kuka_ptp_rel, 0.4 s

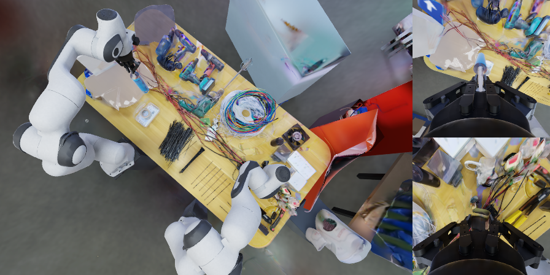R joints -4 9 -1 -133 0 141 -4, 518 -352 136, -1 0 -100, -72 -69 0, 43. L joints 29 -18 -2 -125 -1 97 -45, 372 494 364, -16 -8 -98, 45 -89 0, 14. Camera 294 -117 1406, 11 10 -99, 72 -69 1

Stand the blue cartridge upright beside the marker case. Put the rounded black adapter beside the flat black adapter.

R: PTP_REL {A1 -2.39, A2 -4.14, A3 -2.13, A4 -5.77, A5 0.83, A6 1.56, A7 0.06}
R: GRIP(3.1)
L: PTP_REL {A1 -0.01, A2 -8.59, A3 0.39, A4 -7.50, A5 -0.04, A6 -1.08, A7 0.48}
L: GRIP(0.0)
